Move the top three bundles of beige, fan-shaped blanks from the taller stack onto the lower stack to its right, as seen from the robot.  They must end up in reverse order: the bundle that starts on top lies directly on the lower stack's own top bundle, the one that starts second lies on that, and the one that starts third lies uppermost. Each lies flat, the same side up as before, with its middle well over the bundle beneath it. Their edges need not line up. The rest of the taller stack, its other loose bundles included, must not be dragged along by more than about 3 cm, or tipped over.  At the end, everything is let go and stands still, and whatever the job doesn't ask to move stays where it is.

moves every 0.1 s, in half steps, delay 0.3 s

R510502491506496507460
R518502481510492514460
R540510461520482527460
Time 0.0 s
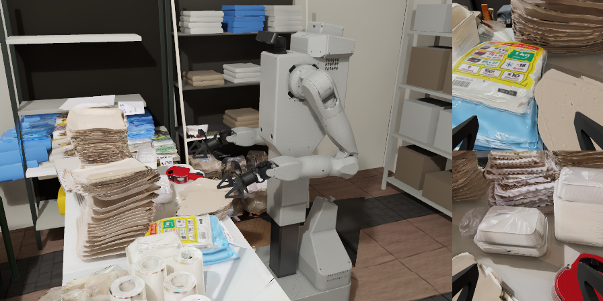C521 R452694745412534466464501593089e604685797 L495692629412533465463500593089e641686694

R556520453528476534470
R568526442532470540486
R570524443535470545500
R569522440536468546500
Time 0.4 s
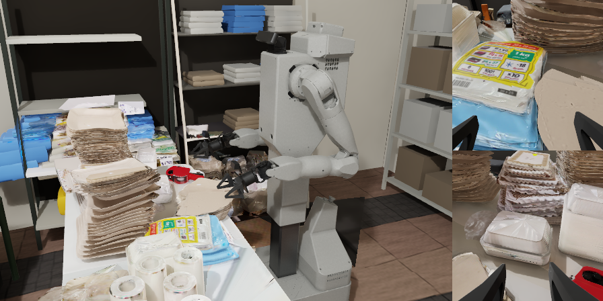C521 R459694737412522459455483587028e606683805 L495692629412533465463500593089e641686694

R570520437535468545500
R568520438534468547500
R566518437534468547500
R564518436534470547500
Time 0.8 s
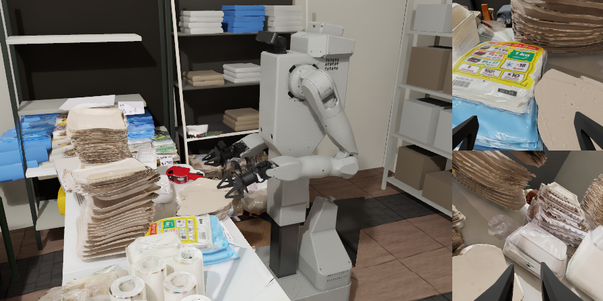C521 R474698724418506443449446567024e606678818 L495692629412533465463500593089e641686694

R562514436534470547500
R560512435533468549500
R558512436533468549500
R538508456533470549500
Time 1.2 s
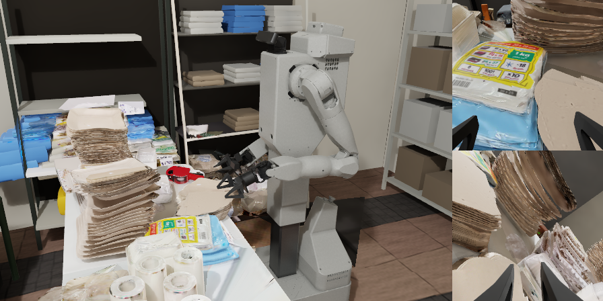C521 R490703710433498425459417539024e600677827 L495692629412533465463500593089e641686694

R517502472531470548500
R513510464521478536500
R520522446513488522500
R520536429508492514500
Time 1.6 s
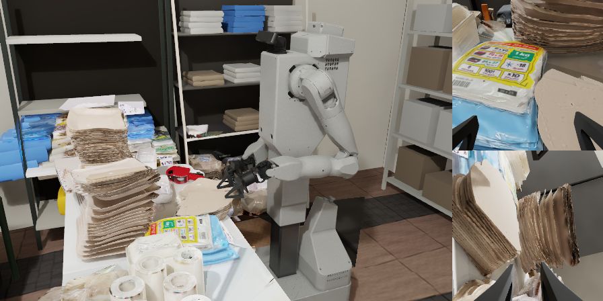C521 R502707700454498411484402510024e591678831 L495692629412533465463500593089e641686694

R513544424505494510500
R493540444505496510500
R479518460502498511500
R482498479499500508500
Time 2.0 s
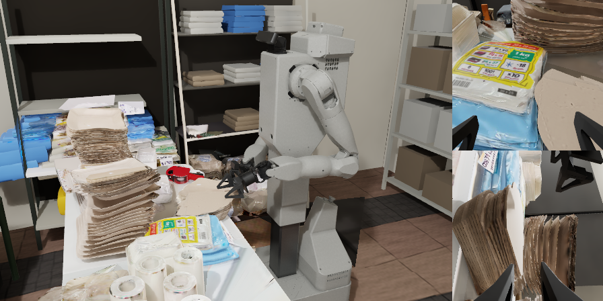C521 R509716689464502407494400500024e584681828 L495692629412533465463500593089e641686694

R488494491
R492494497
R497496497
R497496497
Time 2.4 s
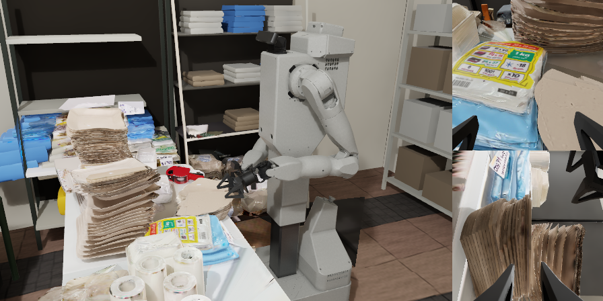C521 R505718685464501407500400499024e581684823 L495692629412533465463500593089e641686694

R497496497
R499496497
hold
hold
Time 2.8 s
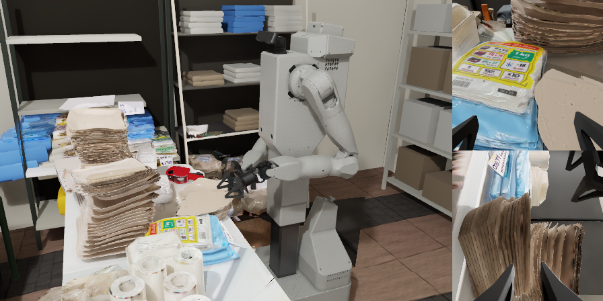C521 R505718684464501407500400499024e580685822 L495692629412533465463500593089e641686694

hold
R494498487500500500491
R488498474500500500491
R485498467500500500495
R480494467
R486496480500500500486
R496500492500500500486
hold
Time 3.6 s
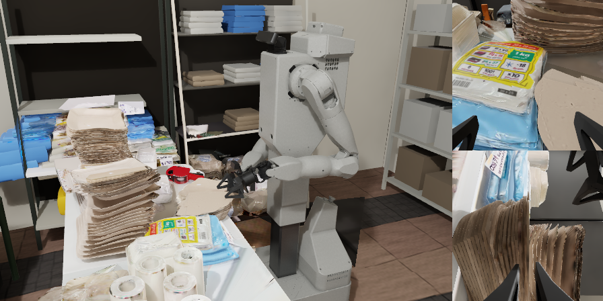C521 R503717679464501407500400499015e579686819 L495692629412533465463500593089e641686694

hold
hold
hold
R499496502
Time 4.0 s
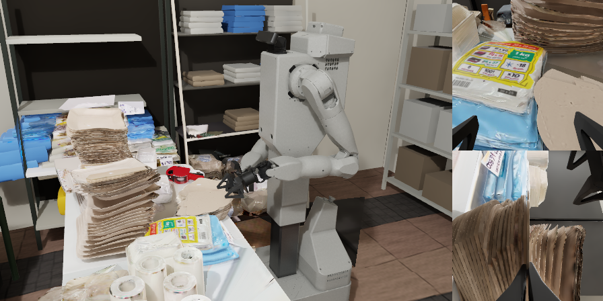C521 R502717678463500407500400499002e579687817 L495692629412533465463500593089e641686694

R501490503
R501480509
R503468514
R505478510
R500494506
hold
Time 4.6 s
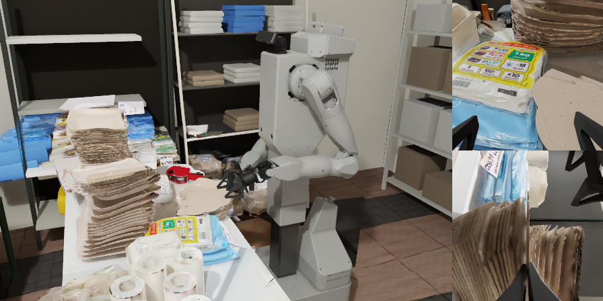C521 R503714678464501407500400499002e579687818 L495692629412533465463500593089e641686694

hold
hold
hold
R498500523 L500500500500500500460
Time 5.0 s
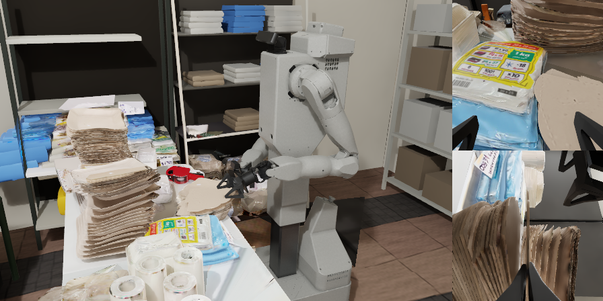C521 R503713679464501407500400499002e579686820 L495692629412533465463500593089e641686694

R495500543 L500500500500500500460
R495502577502502501499 L500500500500500500460
R496502597 L500500500500500500460e509500482
R501502607500502500499 L500500500500500500462e510500480
R499504611501502498499 L500500500500502500478
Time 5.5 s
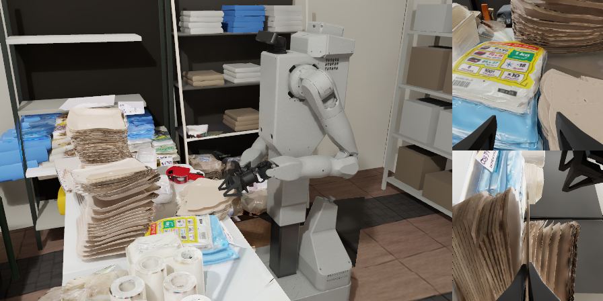C521 R501713687462501407500400499002e580683826 L495692629412533465463500593039e641686693

R501504611503502499499
R502502610
R502502610503502499499 L490508511502502494500
R502502610 L480516520503504491500
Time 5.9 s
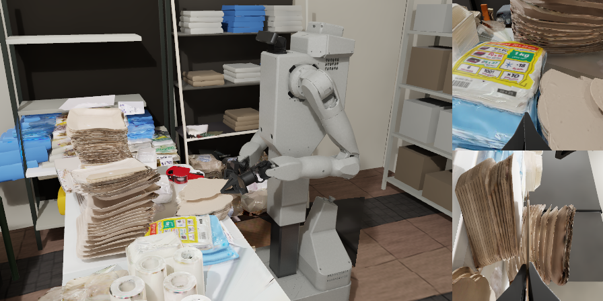C521 R499712709459500409500400500002e581674841 L495692629412533465463500593000e642686692

R504506604501502498499 L458526538504506482500
R504510599 L443532545506508477500
R503532578 L434534550507510475500e435526467
R504554557 L435530548506510477500e431524468
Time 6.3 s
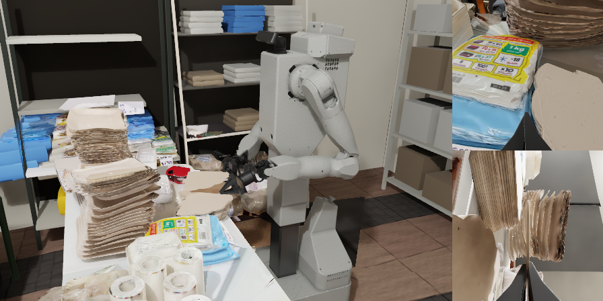C521 R497712731457500410500400499002e581663854 L492696633414540468465500594000e638687690

R501572532 L447526538506510479500
R500568513 L461520526505508481500
R495550502 L468524529502504488500
R492532499 L472530536
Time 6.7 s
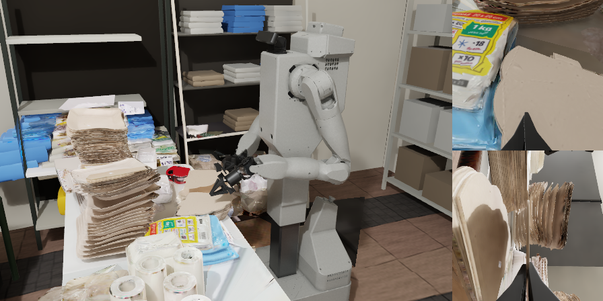C521 R497721745457502410499400498002e580657859 L481704645421557477472500596000e628691687

R497520497 L482536538
R497516497 L490534533e502500505
R499508497499500502523 L497518514e505500491
R501504496499500502523 L501506503
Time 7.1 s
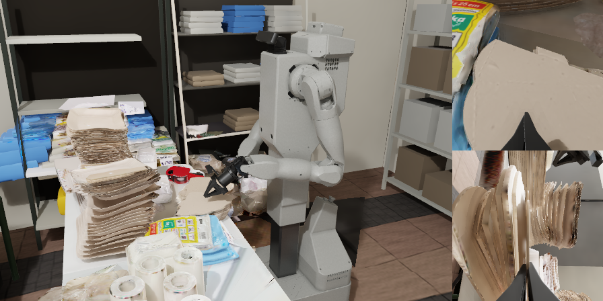C521 R497729745457502410499400498002e579661856 L475709651424561480474500597000e621693687

R501502496500500500517 L502500494
R501502496 L500500496
hold
hold
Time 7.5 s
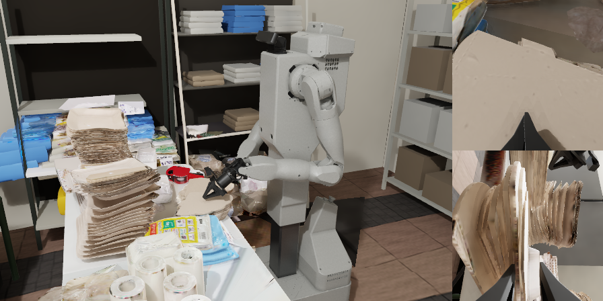C521 R496730745457501410500400499024e579662855 L475712654424562479474500597000e621693687

hold
hold
hold
hold
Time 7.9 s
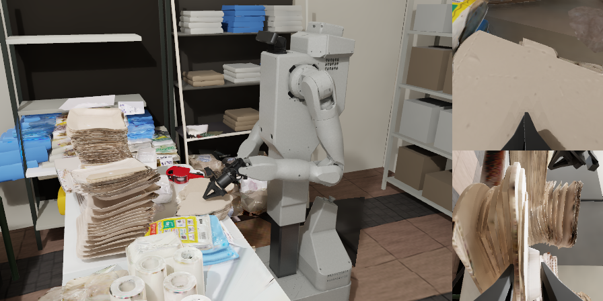C521 R496730745457501410500400499024e580662855 L475712653424562479474501597000e622693687

R506502507 L502510501
R512504515 L504522500
R522504527 L506526500
R529504536 L508528503
R534484534 L508522503
R531458524 L509518503e513498488
R529424491 L523514506e528494489
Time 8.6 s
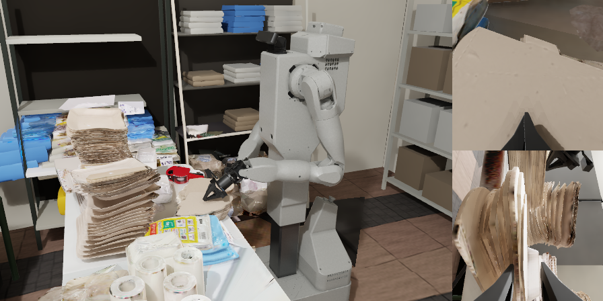C521 R500730747457500410499400500024e581659857 L475715653424561479474501596000e623692687

R523408468 L536512507
R525426432497494501500 L543514510
R528456408497488501500 L545514510
R524484396500486500500e478546468 L545512510
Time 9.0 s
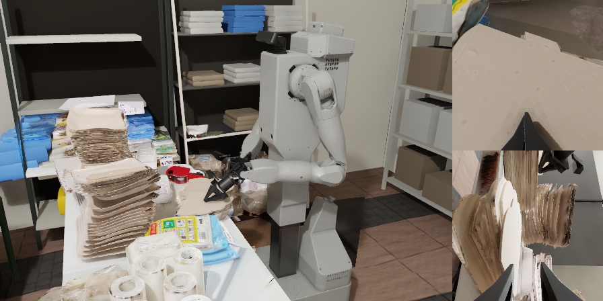C521 R504719747457502410499400498024e582654862 L478715653423559478473501596000e626692686

R515486390497488501500e480558456 L545514510
R509484388497488503500 L531504507
R509488388497490503500 L520496503
R514488388497490503500 L511474493
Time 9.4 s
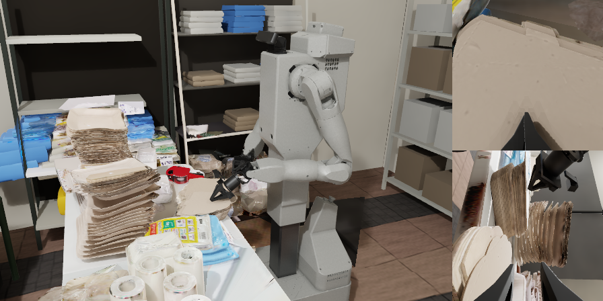C521 R512715728466503406498400497024e581658858 L485715655422559479474500596000e633690687

R518490387497488501500 L506452483
R517494391497488501500 L506448455
R513492390497488501500 L504454431
R511494395497488501500 L506460410e497504428
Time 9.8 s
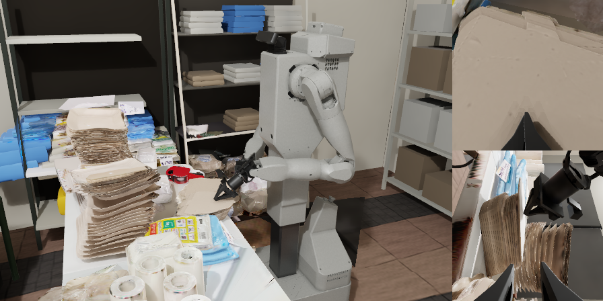C521 R516714706474502404499400498024e579670846 L488713654425562479474501596000e635689685

R511494402497488501500 L505460406e496502419
R502508409497494501500 L506462410
R498518414 L503462416
R495520434 L499472444
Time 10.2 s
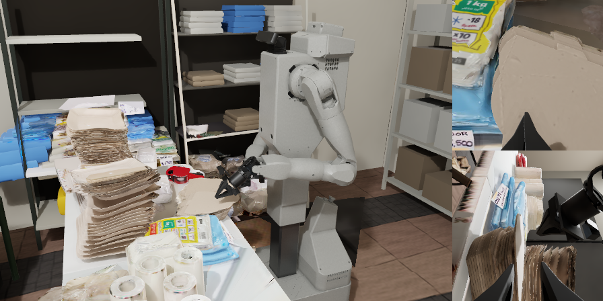C521 R520714685482502402500400498024e577680832 L489705639425562479473500596000e634690676

R495514456 L498482465
R495508479 L500494487e504496472
R495506496 Le505496481
hold
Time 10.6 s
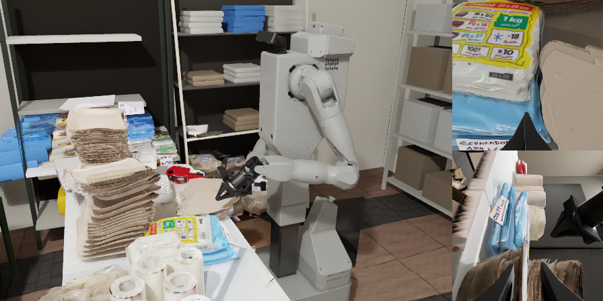C521 R521717671484500401499400500024e576686820 L490699625424561478473502596000e633689666

hold
hold
hold
R491502490500500500491
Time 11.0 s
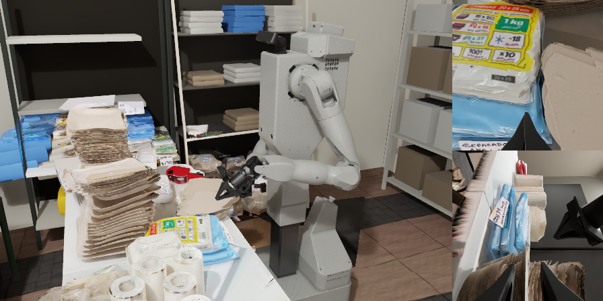C521 R521718670484500401499400500024e575687818 L490698624424562479474501596000e634689663

R482502479500500500491
R477502470500500500495
R476496466
R487496478498500499486
R495500490500500500486
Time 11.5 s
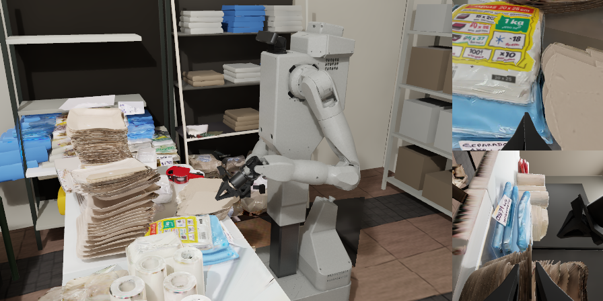C521 R518719668483501401500400499015e574688816 L490698624424562479474501596000e634689663

hold
hold
hold
hold
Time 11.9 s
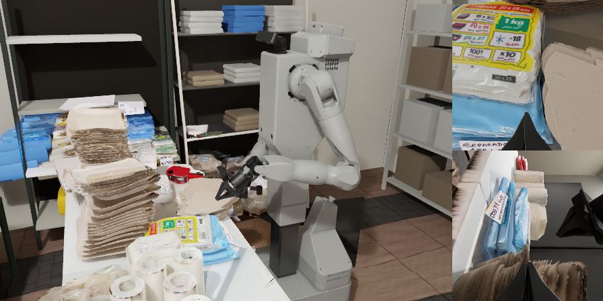C521 R515718665483501402501400499002e573690812 L490698624424562479474501596000e634689663

R502494501
R503490503
R504480508
R504468512
R503478510
R500492506
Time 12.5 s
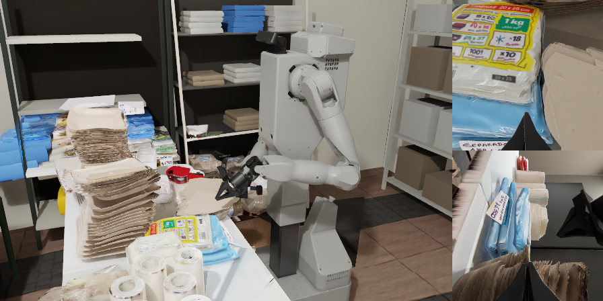C521 R516717665483502401500400498002e573689813 L490698624424562479474501596000e634689663

hold
hold
hold
R502500524500502500498
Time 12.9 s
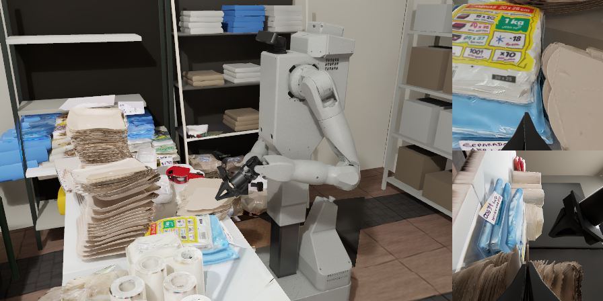C521 R516714666483500401501400499002e574688816 L490698624424562479474501596000e634689663

R501500543500504500498
R502500580500508500498
R505500602501512498498 Le508494479
R508498616501514498498 Le510492474
R512502617503514499498
R513500616503514499498 L500498496
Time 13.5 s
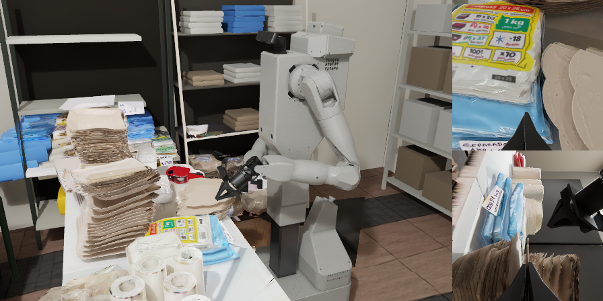C521 R515713679478500402500400500002e577684825 L490699624425562478473501596000e634689663

R511498615500514500498
R511500613500514500498 L488504515e501496479
R512504611503516499498 L480510531e494498483
R510522589501510498498 L463520559
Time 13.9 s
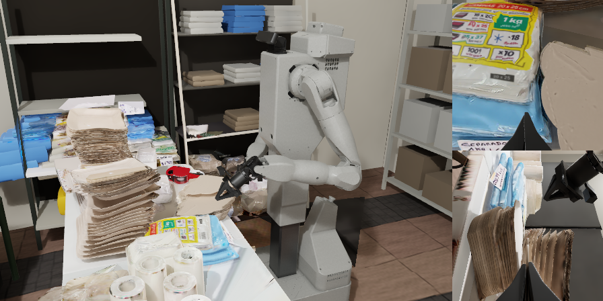C521 R515712702467500405500400500002e583673841 L490699625425562479474501597000e634688660

R512540566 L452524565
R502564539 L446530576
R497570520 L446528578e458516527
R495558507 L458530561e469510514
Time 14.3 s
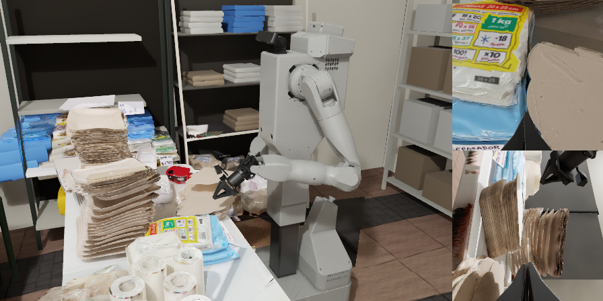C521 R517716721461501408500400500002e587664852 L485702634425562478474502596000e631689661

R494536498 L468532552
R498518495e491512490 L480534535
R497516497 L487534534
R494508498499500502523 L494520521
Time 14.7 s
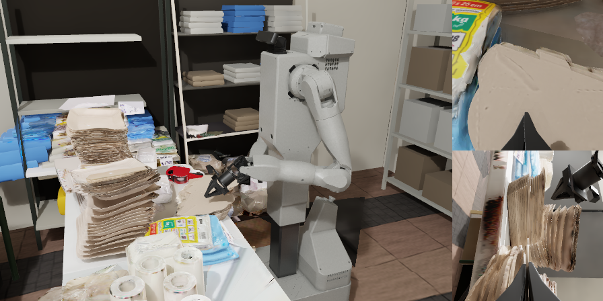C521 R516728725460502408499400498002e586665851 L476708648424561479474501597000e625692667

R496504499502502501523 L499506504e503498482
R497500497500502500517 Le502498477
hold
hold
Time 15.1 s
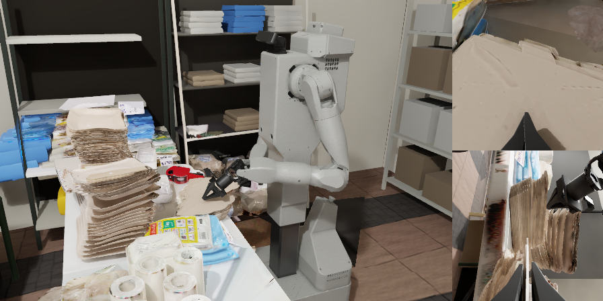C521 R517730724461501408499400499022e585666849 L474713652424562479473501596000e624692668

hold
hold
R511500504500492500500 L514512503
R524500511500486500500 L528522506
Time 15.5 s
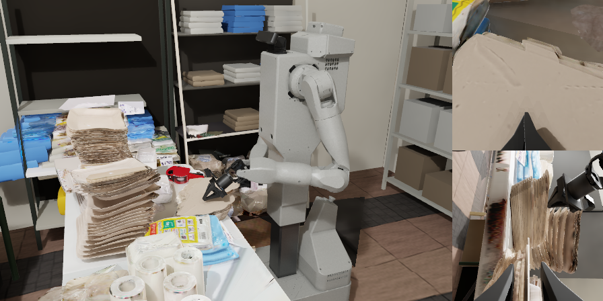C521 R517730724460501408499400499024e585666850 L474713652424562479474501596000e625692667

R530502516501482503500 L528530506
R534504519501480503500 L519532505
R533502497502480501500 L509520503e511494483
R526502476503480499500 L510518502e510494478
R520492441500482500500 L520516503
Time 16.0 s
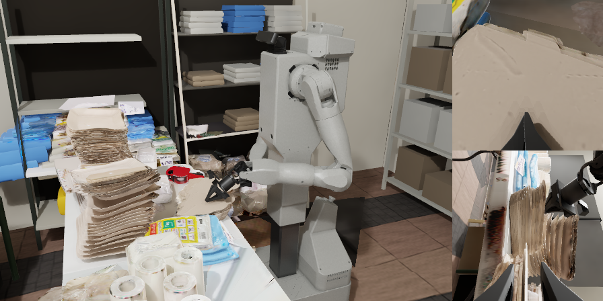C521 R522729726470500405500400500024e583665852 L478716653424561479473500596000e628691666

R514486418499486502500 L526512503
R514468399497494501500 L533514508
R500500500500500500500 L500500500500500500500
R500500500500500500500 L500500500
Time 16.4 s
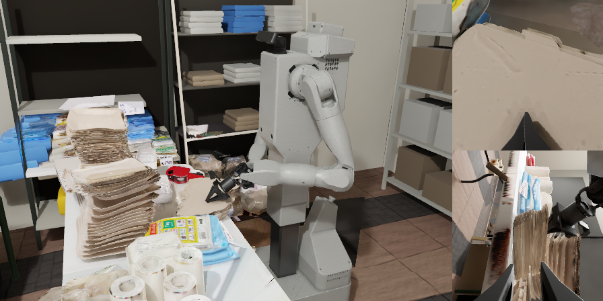C521 R524729722479500402501400499024e579665852 L479716653423559479474500596000e629690664

R512512507505498498500 L502504501
R509516503507498498500 L504502501
R506502500 L506504502
R504502501 L504504501
